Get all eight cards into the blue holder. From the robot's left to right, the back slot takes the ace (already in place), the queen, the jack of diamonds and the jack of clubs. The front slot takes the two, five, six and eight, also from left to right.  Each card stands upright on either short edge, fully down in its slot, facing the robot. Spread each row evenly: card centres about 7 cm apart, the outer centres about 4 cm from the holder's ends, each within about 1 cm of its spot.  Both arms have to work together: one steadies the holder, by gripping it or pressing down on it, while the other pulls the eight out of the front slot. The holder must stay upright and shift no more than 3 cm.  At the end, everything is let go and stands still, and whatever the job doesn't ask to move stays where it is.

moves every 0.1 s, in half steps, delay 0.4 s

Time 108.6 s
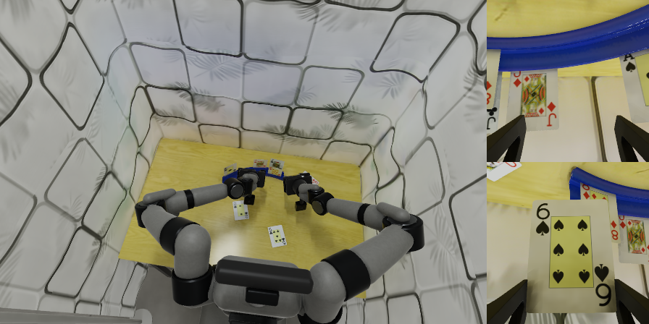C560 R557766388490565576402504483062e602672303 L513773393502576565400496507066e435704323

R455518507498510497500 L450496471482508496500
R437518511498508497500 L433496469479508499500
R454516506 L446496486487502503500
R461516508499506498500 L451494485488502501500
R457522510498510497500 L448498472482506499500
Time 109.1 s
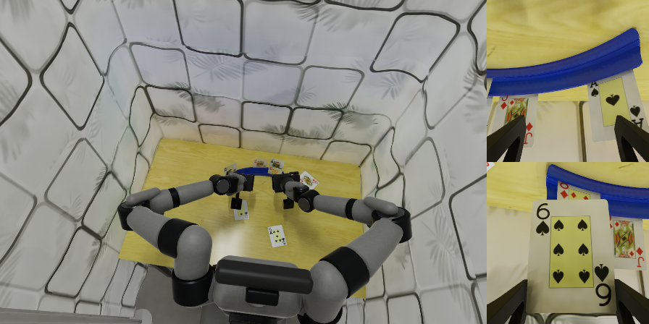C560 R544768391496566575401506490062e597676309 L501775384507586550401499514066e427696319

R440524511496508498500 L428498469477506500500
R451516505 L449494486487504500500e489464486
R459518506499504498500 L452494487487504500500
R466524509498508497500 L453498476484506499500
R456522506497508500500 L446500476484504499500
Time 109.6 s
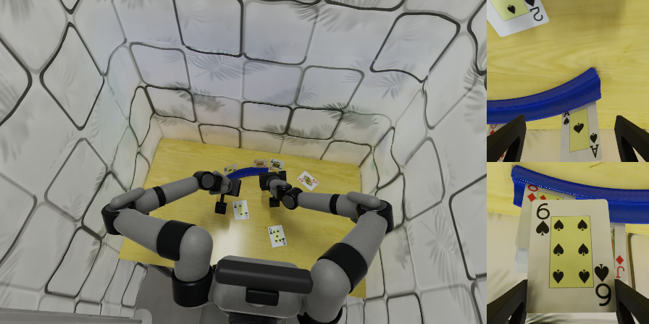C560 R530772394501567574400507495062e590683316 L485775376508594533402502519066e421687314

R458516502 L454498483487502500500
R471514502497504500500 L467496487490502500500
R491510512 L484494499
R501506517 L494494505
R504506515 L499494506
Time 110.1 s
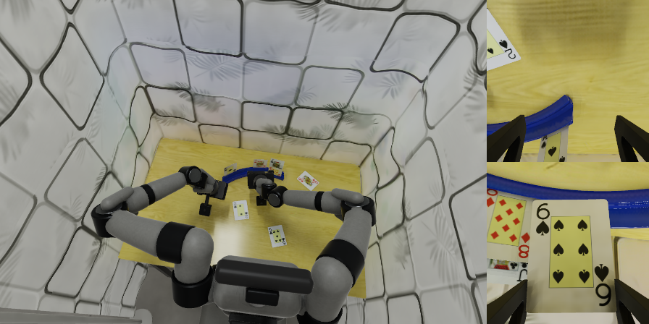C560 R522775396505567574400508499062e584688321 L475776370510597520403505523066e419682311

R503508510 L499494506
R498508507 L498496504
R495504504 L499496506
R494508499 L498496504
R493514498 L497498502
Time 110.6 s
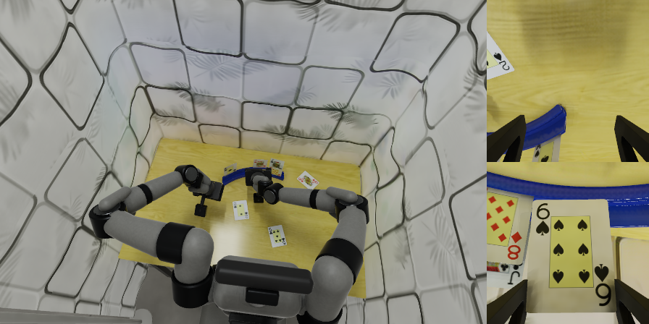C560 R523776400508567574401510502062e581690322 L473776370510598518403505523066e418681311

R493516498
R493512498
R495506496
R495504496
R496504498
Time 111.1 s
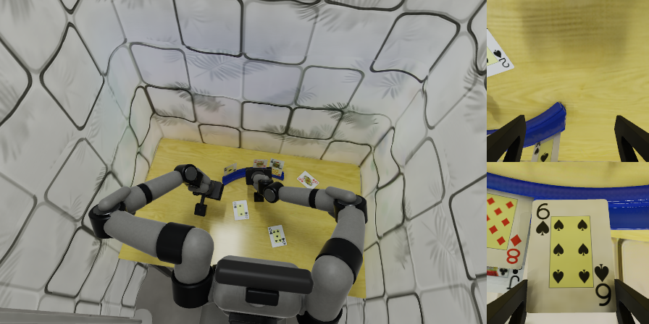C560 R523778400508568573400510502062e580691322 L473775370510598519403505523066e418680311

R496504498
R496504498
R496502498
hold
hold
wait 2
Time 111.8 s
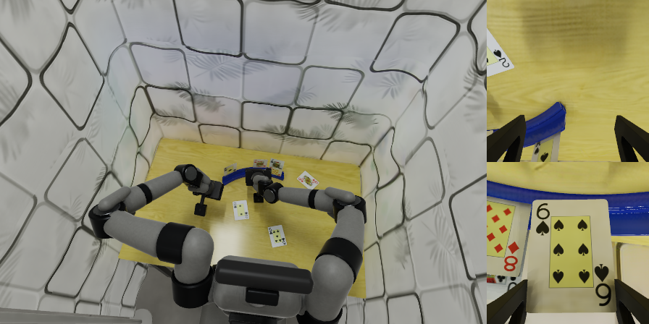C560 R523779400508568573400509502062e580692323 L473775370510598519403505523066e418680311

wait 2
R503500523
R507502542503500500500
R508498539
R502504519
R501506512
R501508507
R502512503
R499518498
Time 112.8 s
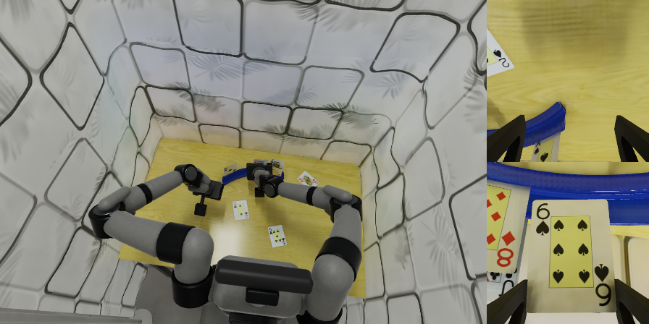C560 R524779407507567574400509502062e578693324 L473775370510598519403505523066e418680311

R499518498
R500512503
R500510503
R501506504501502504500
R504504502501500507500
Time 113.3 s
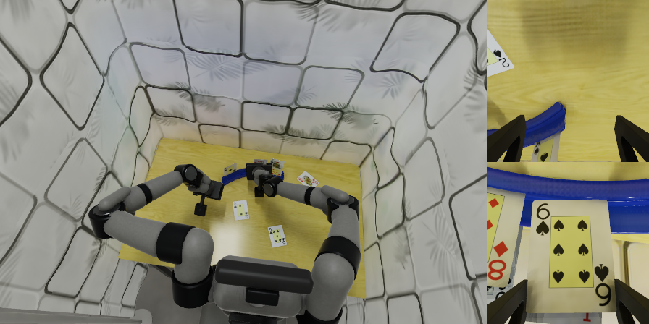C560 R524781408507567574400509501062e576695324 L473775370510598519403505523066e418680311

R508504501500500510500
R512504503502502509500
R517506502502504509500
R513506500500502510500
R512506499
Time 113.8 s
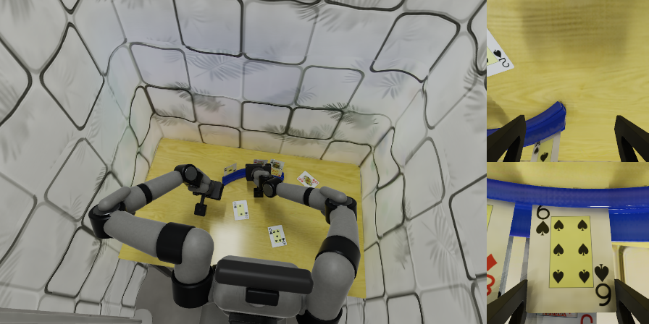C560 R523784408503568573400505500062e576697324 L473775370510598519403505523066e418680311

R510504500
R509504498
R506504498
R506504498
R506504498
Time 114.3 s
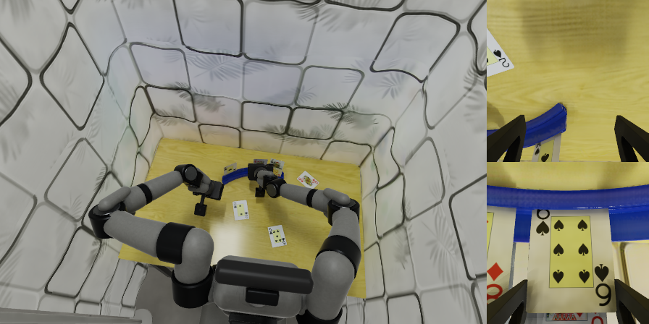C560 R525784409500567574400499500062e578698323 L473775370510598519403505523066e418680311

R506502498
R506502501
R506500501
hold
hold
hold
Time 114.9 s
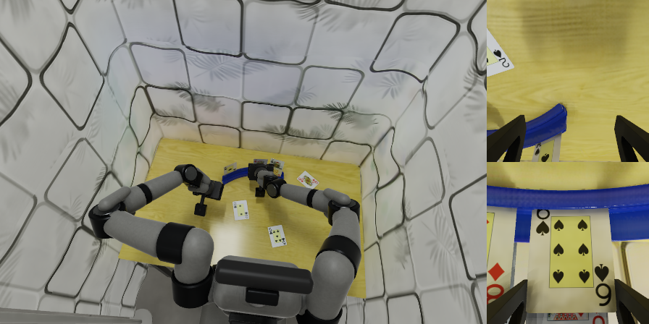C560 R525784409500567574400499501062e578698323 L473775370510598519403505523066e418680311

hold
R500500500500500500514
R500500500500500500505
hold
R496498501
R496498501
R496498501
hold
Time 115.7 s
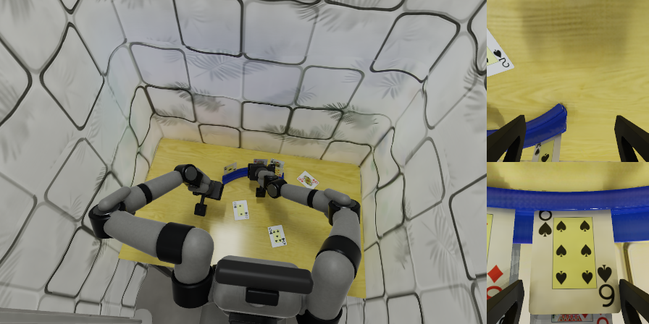C560 R526784409500567574400499501067e578698323 L473775370510598519403505523066e418680311

R499490493
R499484483
R504472472 L528508491496492501512
R514460469499502498500 L555516483490482503512
R517464477 L562516485491484502507
R528476491488502501506 L565518480491486502500
R534488491476500506506 L564520478490482503500
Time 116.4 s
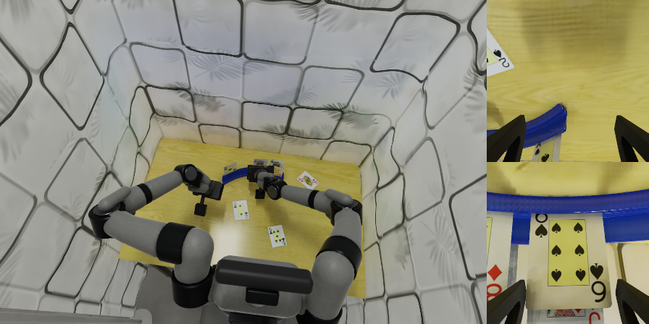C560 R524782405499568573400498500067e581695322 L474775370509598518402505521071e419681312

R532490498479500506500 L561520478491486502500
R531486504479500506506 L563522477490486503500
R531494494471498508506 L564524475488482504500
R532490498478500507500 L563520477488486501500
R540488502481504505500 L560520473488484501500
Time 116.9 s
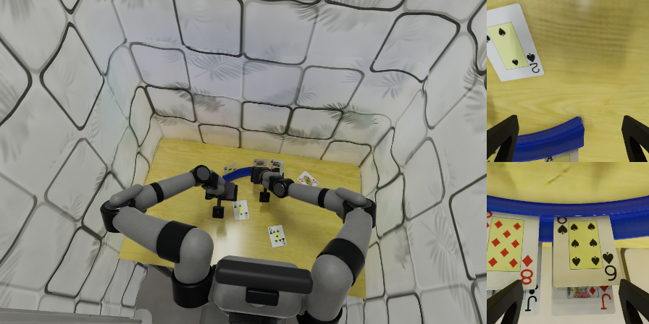C560 R530778400497579562400495502073e586688320 L489779366504599511400504503077e424688317

R535494493474506505500 L562522475488480504500
R532492498478506504500 L559520475490486503500
R536488500477508503500 L535528480493496501500
R539492492468512504500 L508540491
R549492495467518503500 L498532494
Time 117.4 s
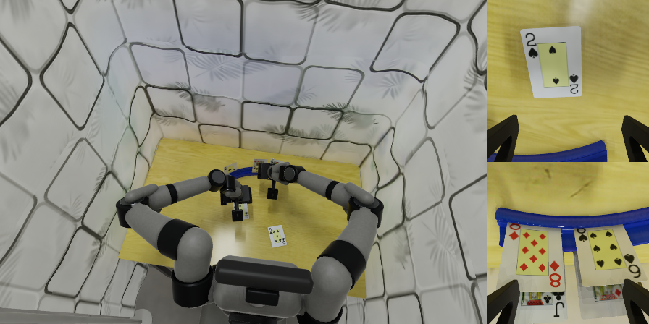C560 R537778397494590543401491505077e587684320 L502783363501600504401501488077e429694321

R545492496468520502500 L504512492
R542496493471522502500 L509500493
R541498491474526502500 L509500493
R540502487476528501500 L508500494
R540504487476530501500 L508500494
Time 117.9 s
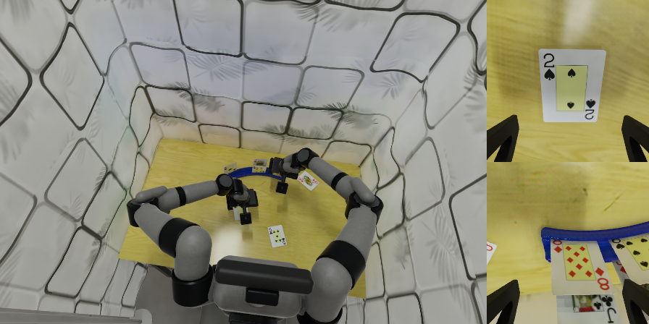C560 R549776396494598519403490522077e586683321 L505789361499600500401499484077e433700323

R538504491478532502500 L506500495
R537504492482534499500 L505500496
R534506491484534499500
R535506493487536503500
R538506493490538503500
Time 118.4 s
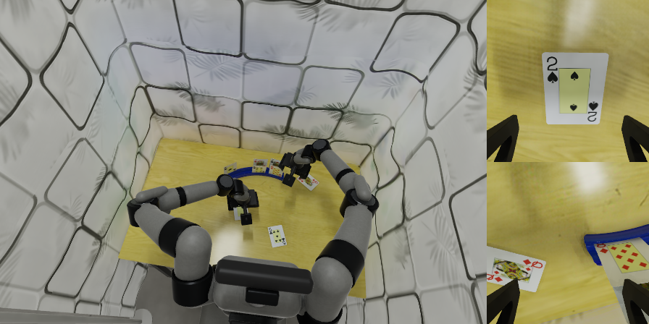C560 R560775394495600499413496549077e584684323 L506789360500600500401500485077e433700323

R544506491490540500500
R539506492491540502500
R534508491494538505500
R531510491495538506500
R534510489494538505500
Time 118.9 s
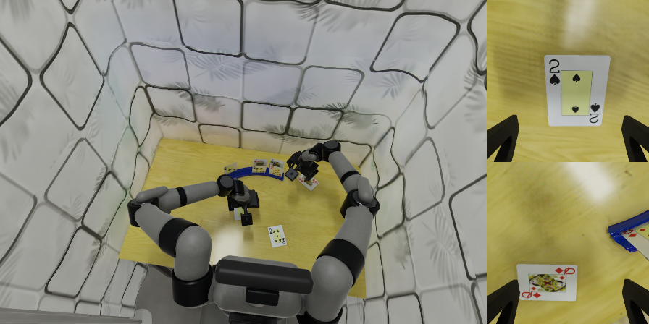C560 R568776393490599491434500575077e586685322 L506789360500600500401500486077e433700323

R532510493496538505500
R528508494499538508500
R526508495500538510500
R528510496502538509500
R528510496502538509500
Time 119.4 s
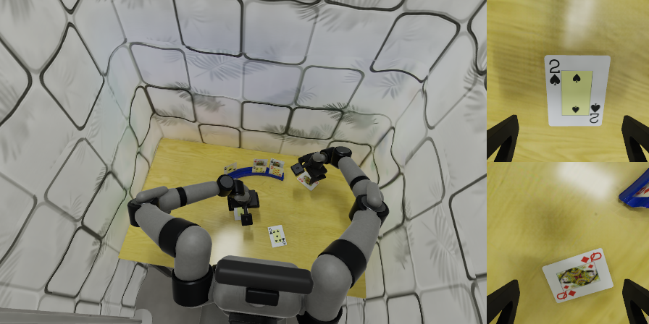C560 R576777392481598491463501593077e591685318 L506789360500600500401500486077e433700323

R524510494500538510500
R525510496501538512500
R523510497504538512500
R523510497505538514500
R523510497505538514500
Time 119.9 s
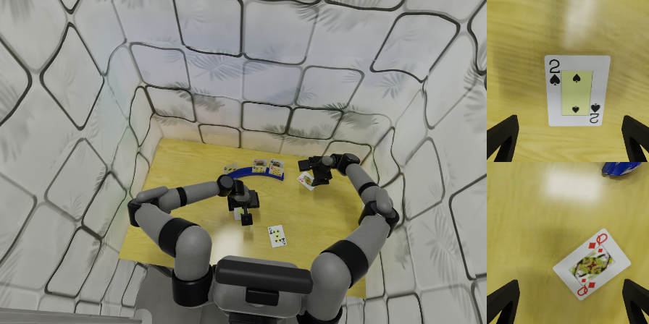C560 R581778392470595500497499600077e597685313 L506789360500600500401500486077e433700323

R525512496505536514500
R523508497505536514500
R522508498507536515500
R520508500508536517500
R522510498508536517500
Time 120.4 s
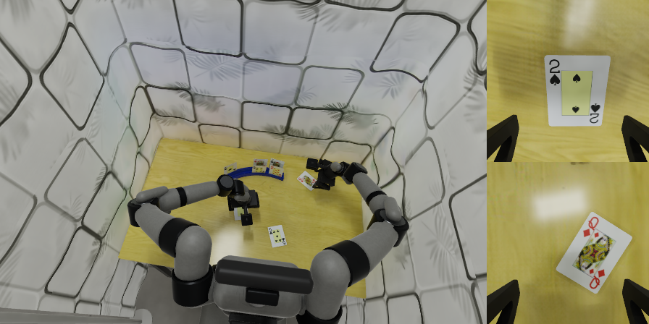C560 R586781391460590517533497594077e603686307 L506789360500600500401500486077e433700323

R522512496508534517500
R522512496508534517500
R520510497508536517500
R510512500506520511500
R502512503502504503500
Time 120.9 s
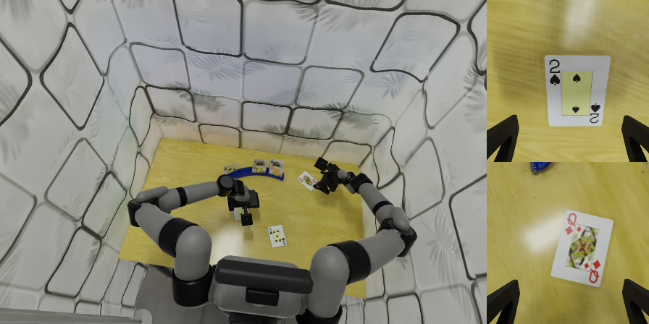C560 R589782391455582535558498581077e606689302 L506789360500600500401500486077e433700323

R498510507
R495508506
R492510503
R494510505
R496510505
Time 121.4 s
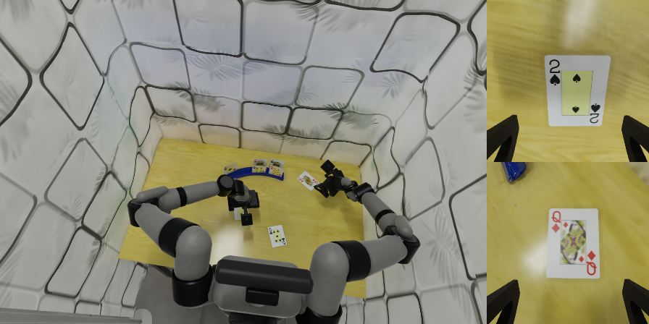C560 R592785391455577544570501571077e608692300 L506789360500600500401500486077e433700323

R495506506
R495502504
R497500502
hold
R497498502
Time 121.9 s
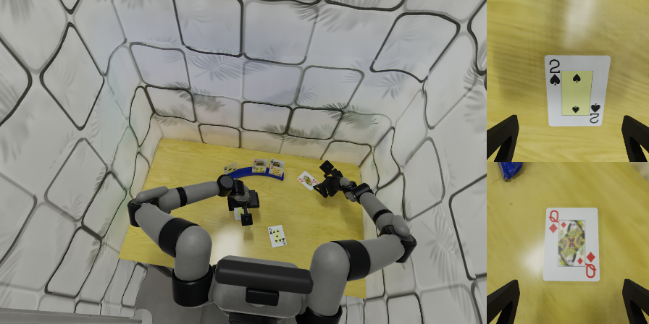C560 R591788392455577544570501571077e607694301 L506789360500600500401500486077e433701323

R497498502
R493522508503502500500 L495524504
R491542512 L491544505
R485552507 L490550500
R485542504500502500500 L494540499
R491528507 L500528500
R495520509 L498524501
R496516505 L498516501
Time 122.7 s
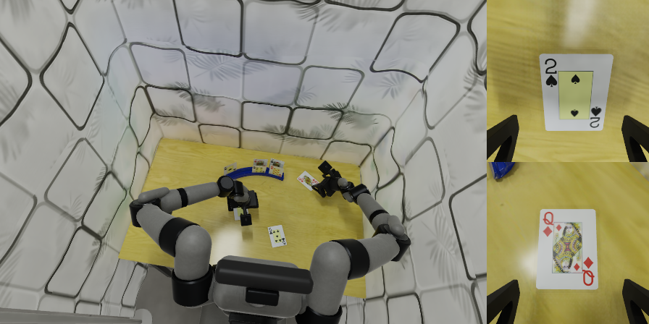C560 R590794393455577545571500571077e605698302 L505795361499600500401499485077e434703323

R495514504 L500514500
R495512504 L500512500
R497510502 L500514500
R496510501 L498512501
R497510502 L501512502
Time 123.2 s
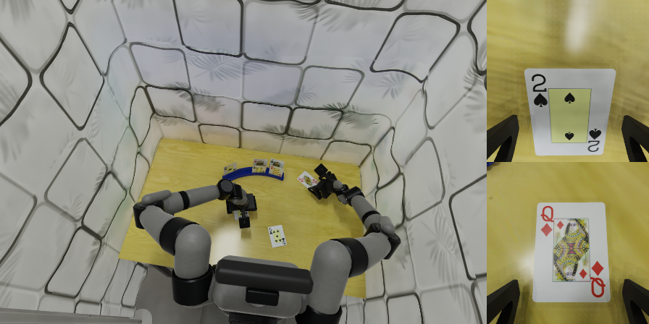C560 R588799395455577546571499570077e603703305 L504800361499600500401499486077e435706323

R497512502 L501510502
R496510501 L501508502
R494506499 L500508500
R493506498 L500508500
R493506498 L500508500
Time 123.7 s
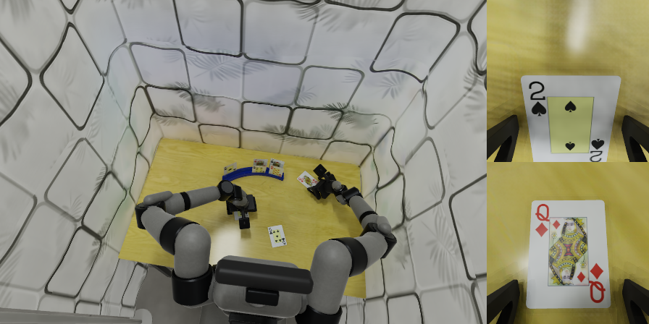C560 R589801396456577547572499570077e601705306 L504802361499600500401499486077e436707323

R493506498 L500508500
R493506498 L500508500
R493506498 L500508500
R493506498 L500508500
R493506498 L500508500
R493506498 L500508500
R493506498 L500508500
R493506498 L500508500
R492506496 L500508500
R493506498 L500508500
R493506498500500500495 L500508500
R493506498500500500495 L500508500
R493504498500500500495 L500508500
R505502496500502500495 L500508500
R503500498500502500495 L500508500
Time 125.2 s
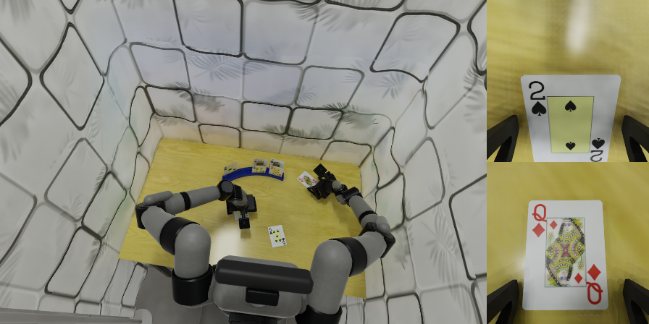C560 R588801396456576547571499570075e601705306 L504802361499600500401499487077e436707323

R505502496500502500495 L500508500
R506502498500502497495 L500508500
R506502498500502497495 L500508500
R506502498499502498495 L500508500
R507502499500502500495 L500508500
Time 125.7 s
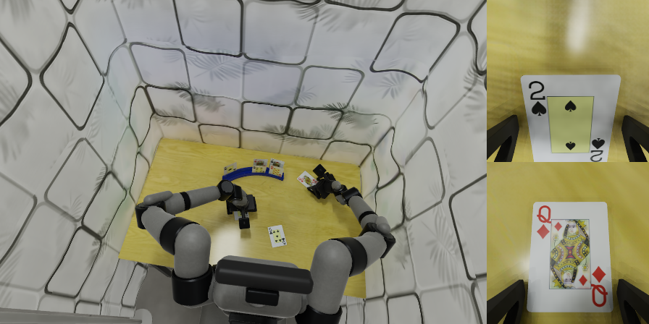C560 R588801395455576546571499570068e601705306 L504802361499600500401499487077e436707323

R504500499500502500495 L500508500
R502500499500502500495 L500508500
R504500499500502500495 L500508500
R506502498499500498507 L500508500
L500508500
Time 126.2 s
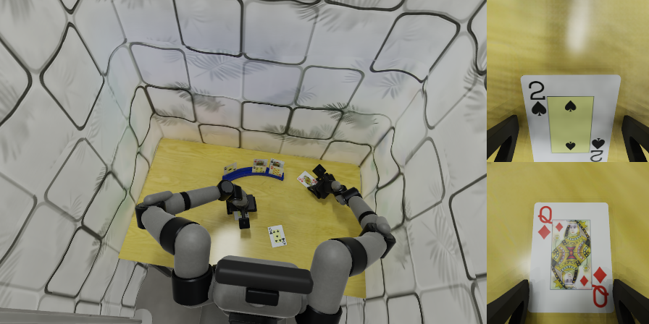C560 R587801395455576547571499570062e601705305 L504802361499600500401499487077e436707323

L500508500
L500508500
L500508500
L500508500
L500508500
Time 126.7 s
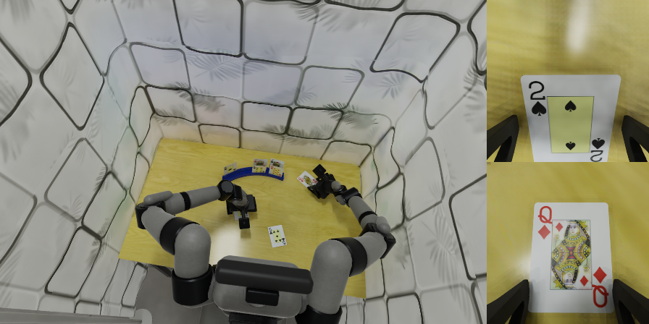C560 R588801395455576547571499570062e601706305 L504802361500600500401500487076e436707323

L500508500
L500508500
L500508500
L500508500
L500508500
L500508500
L500508500500498497495
L500508500500498497495
L499508498499498498495
L497508500500498500495
L497508500500498500495
L497506500499496498495
L496504501499496498495
L496504498499498498495
L496504498500498500495
